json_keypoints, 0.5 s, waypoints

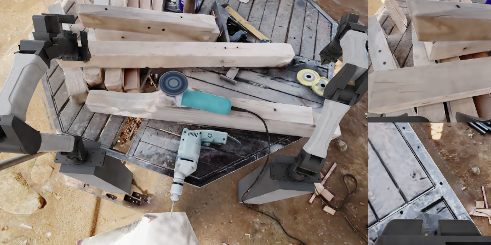R 514 -606 60, 31 -34 -89, -73 -68 1, 0. L 339 442 214, 74 2 -67, 1 -100 -1, 74. Camera -214 6 901, 41 2 -91, 7 -100 1
{"right": {"points": [477.9, -564.9, 166.7, 521.8, -599.4, 60.0, 507.1, -613.1, 60.3]}, "left": {"points": [249.9, 440.1, 294.3, 339.6, 395.2, 213.4, 338.5, 489.2, 214.6]}}

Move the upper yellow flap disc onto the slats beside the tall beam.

{"right": {"points": [479.5, -566.0, 140.7, 534.2, -591.7, 34.5, 500.5, -623.1, 34.8]}, "left": {"points": [250.1, 440.0, 294.4, 339.6, 394.9, 213.4, 338.5, 488.9, 214.5]}}
